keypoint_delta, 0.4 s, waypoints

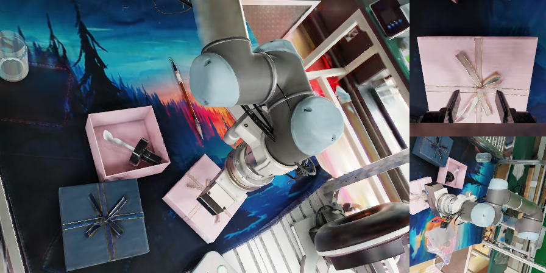R 316 699 222, 0 100 -1, 63 0 77, 45. Camera 761, 35 83 43, 92 -39 0

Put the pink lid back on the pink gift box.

R500513500504500505497499498
